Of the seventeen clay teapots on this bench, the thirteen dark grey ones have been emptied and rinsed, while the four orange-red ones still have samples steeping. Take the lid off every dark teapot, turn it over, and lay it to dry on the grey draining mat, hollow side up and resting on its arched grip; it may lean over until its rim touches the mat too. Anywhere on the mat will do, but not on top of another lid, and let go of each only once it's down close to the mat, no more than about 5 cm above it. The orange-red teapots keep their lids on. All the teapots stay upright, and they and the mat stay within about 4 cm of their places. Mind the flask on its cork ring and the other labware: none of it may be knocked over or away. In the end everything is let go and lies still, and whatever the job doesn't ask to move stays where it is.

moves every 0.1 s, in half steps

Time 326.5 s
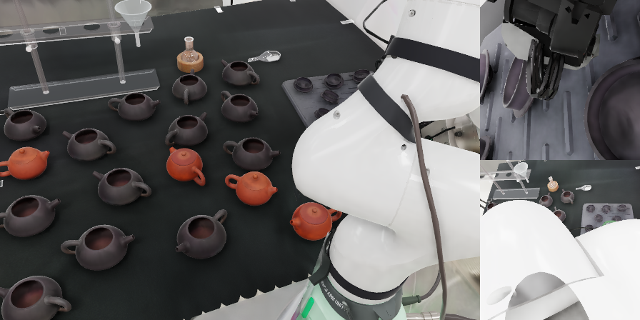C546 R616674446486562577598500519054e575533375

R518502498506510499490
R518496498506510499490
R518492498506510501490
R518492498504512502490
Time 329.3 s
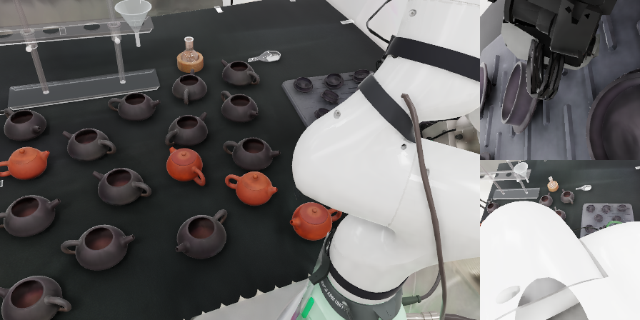C546 R618674446489560579599500514054e575533376

hold
hold
R500500502500500500522
R500500500500500500522
R500500500500500500516
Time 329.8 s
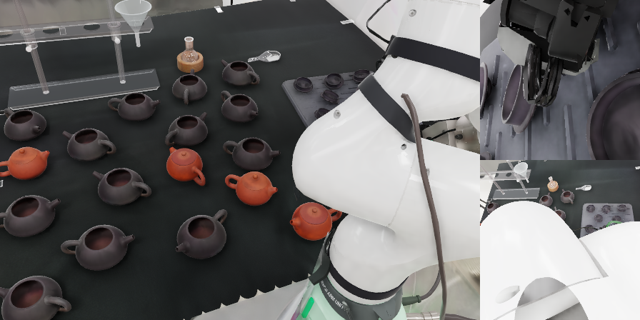C546 R618674446489560579599500514062e575533376

R500500500500500500510
R500500500500500500507
R500500500500500500505
hold
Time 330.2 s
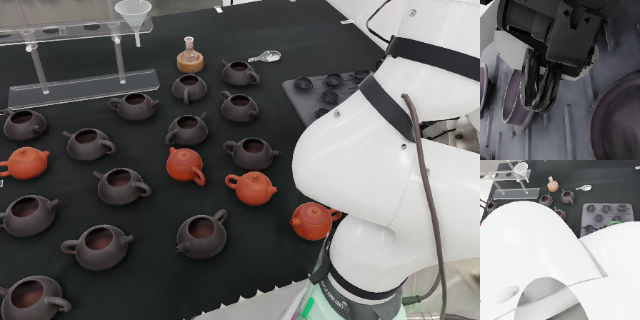C546 R618674446489560579599499514067e575533375

hold
R500490500
R500480500
R502450496496500500500
R501426490490500499500
R500402478478500498500
